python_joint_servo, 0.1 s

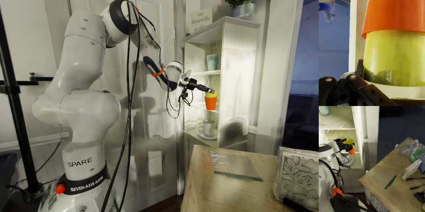R joints 44 19 -28 -107 -80 130 119, 728 68 367, 66 -66 -36, 71 71 0, 76. Camera 4 -437 452, 52 83 -20, 84 -54 -3
arm.servo_j([0.767, 0.326, -0.490, -1.874, -1.389, 2.262, 2.072])
arm.gripper.move(0.076)

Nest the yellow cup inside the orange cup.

arm.servo_j([0.753, 0.388, -0.494, -1.823, -1.394, 2.275, 2.096])
arm.gripper.move(0.035)
